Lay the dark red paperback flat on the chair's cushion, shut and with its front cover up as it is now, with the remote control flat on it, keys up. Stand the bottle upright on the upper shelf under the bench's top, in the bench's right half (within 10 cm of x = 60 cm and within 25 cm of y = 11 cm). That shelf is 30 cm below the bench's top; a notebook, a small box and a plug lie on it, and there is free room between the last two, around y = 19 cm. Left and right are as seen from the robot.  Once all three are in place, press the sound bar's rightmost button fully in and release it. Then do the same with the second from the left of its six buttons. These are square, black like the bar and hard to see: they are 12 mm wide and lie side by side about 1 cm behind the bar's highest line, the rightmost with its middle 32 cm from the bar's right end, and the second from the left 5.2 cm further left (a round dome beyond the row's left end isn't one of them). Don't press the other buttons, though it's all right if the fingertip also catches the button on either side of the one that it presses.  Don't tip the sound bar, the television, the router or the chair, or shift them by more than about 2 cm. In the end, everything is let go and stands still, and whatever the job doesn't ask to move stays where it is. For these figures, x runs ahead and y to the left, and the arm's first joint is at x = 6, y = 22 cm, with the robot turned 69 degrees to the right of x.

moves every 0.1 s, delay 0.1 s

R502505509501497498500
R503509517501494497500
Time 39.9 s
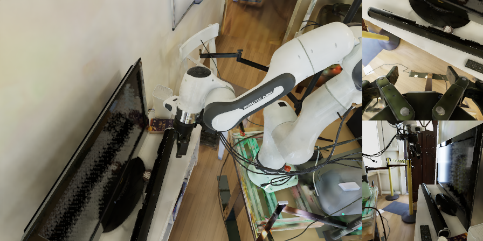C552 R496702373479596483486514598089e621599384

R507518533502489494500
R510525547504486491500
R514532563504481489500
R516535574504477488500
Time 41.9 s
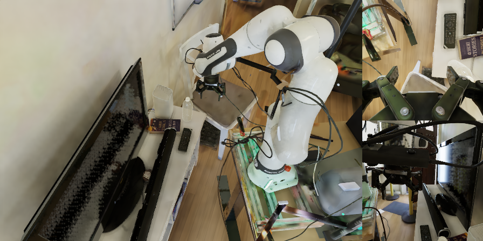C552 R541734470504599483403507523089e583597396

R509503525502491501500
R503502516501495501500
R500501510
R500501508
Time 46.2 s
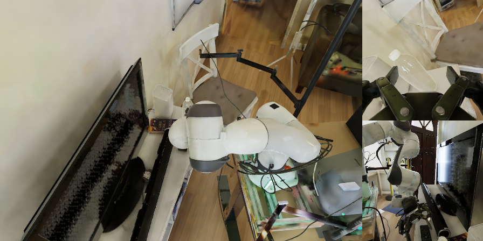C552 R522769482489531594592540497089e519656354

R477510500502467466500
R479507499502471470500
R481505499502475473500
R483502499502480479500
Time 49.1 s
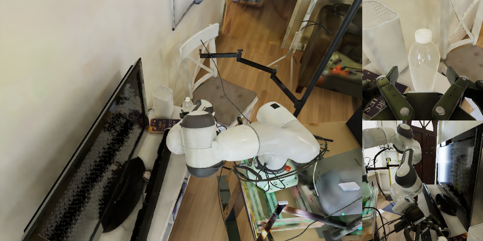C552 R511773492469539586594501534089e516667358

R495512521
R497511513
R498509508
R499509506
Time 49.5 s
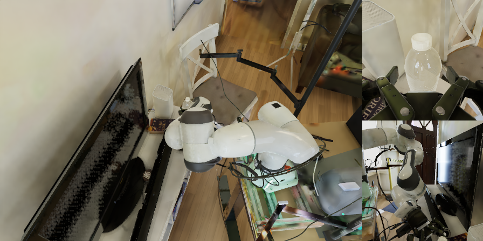C552 R509775496468539587594502534089e515668362

R500508506
R501508506
R501508506
R502507505
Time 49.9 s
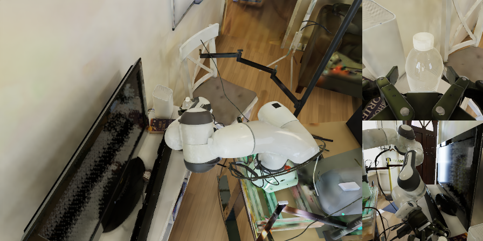C552 R509775497468539587594501534089e514670362

R502505503
R501503501
hold
R500500498
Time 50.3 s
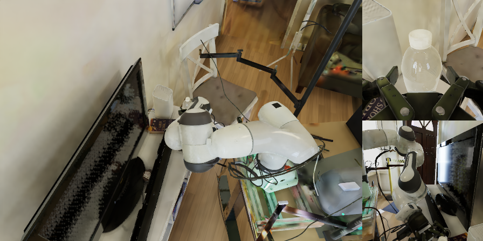C552 R509777498469539587594500533089e514671363

R500499498
R500499498
R500498498
R500498498
R500498499
R500498499
R500498499
R500498499
R500498499
R500498499
R501498499
R502499499
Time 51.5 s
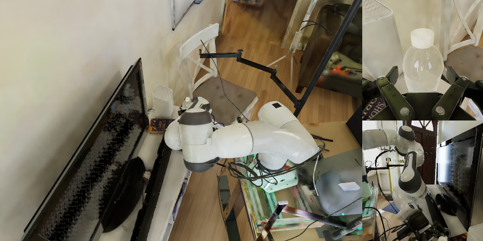C552 R509777498469540587594500534089e514671363

R502499499
hold
hold
hold
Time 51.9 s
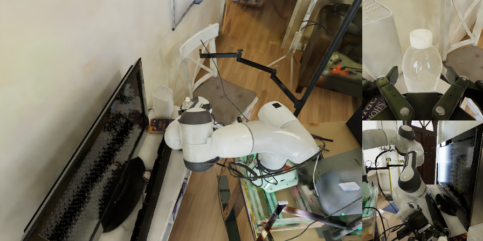C552 R510776498470540587594500533089e514670363

hold
R499500500501500500460
R499500500501500500460
R499500500500499500460
R499500500500499500460
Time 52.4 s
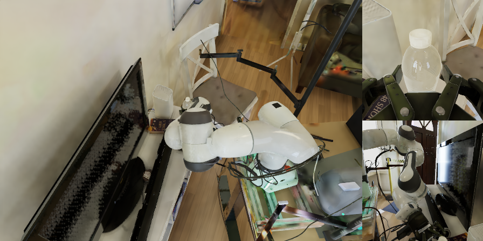C552 R510777498470539587595500533065e514670363

R499500500500499500460
R499500500500499500460
R498500500500499500460
R498500500500499500460
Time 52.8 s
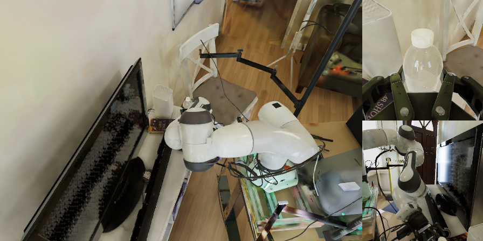C552 R510776498470539587595500533062e514670363

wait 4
R499490499
R499480498
R502462494
R506447490
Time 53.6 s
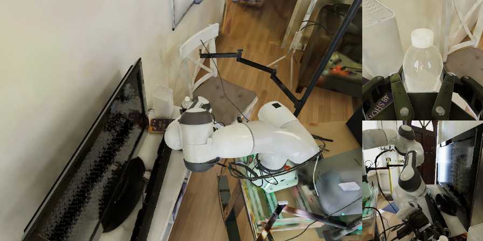C552 R508773498468539587594498535062e515668361

R509446481498494501490
R511451472497488501490
R513466459497482506490e517449484
R514479450497478511490e514467481
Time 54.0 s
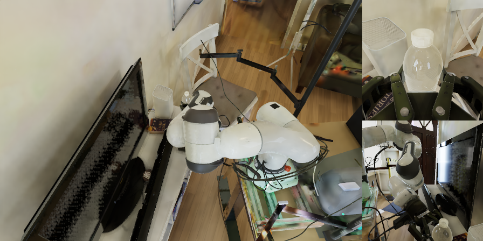C552 R508759492458539582588497547062e518658356

R516491440497481516490
R517499433498485518490
R520503434500497518490e514502462
R523502439504508518490e517499459
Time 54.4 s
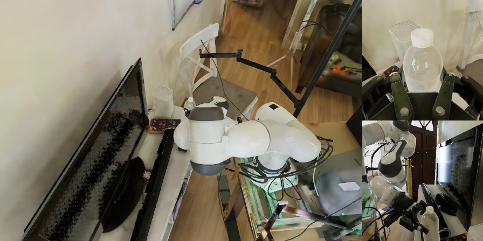C552 R512759474439532572578510561062e521653349

R530502446506519514490
R535503451506526509490
R545507455505533501490
R551511457504537496490
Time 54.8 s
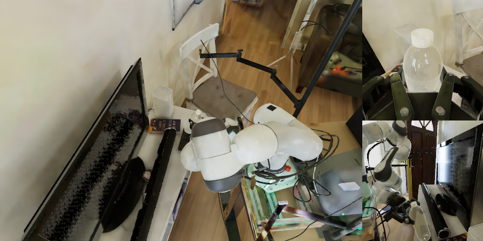C552 R521762458452520585587516546062e526652339

R552521454500537490490
R549531450495535485490
R534548450490526482490
R521561453485518481490
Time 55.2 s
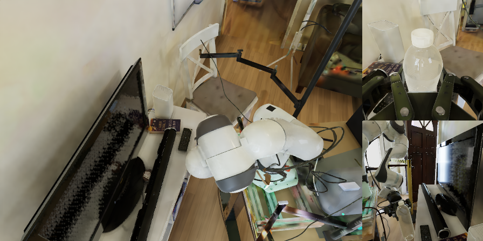C552 R534770442483524596599505516062e530646337

R512574461484509484490
R509583468484504486490
R507590473485499488490
R506597475486495489490
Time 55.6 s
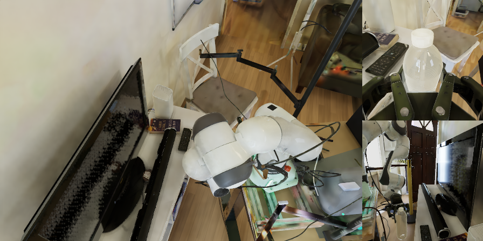C552 R535790428491542590599493513062e527651339

R499600476488491492490
R494602477489489495490
R484602478490486499490
R477601478491484502490
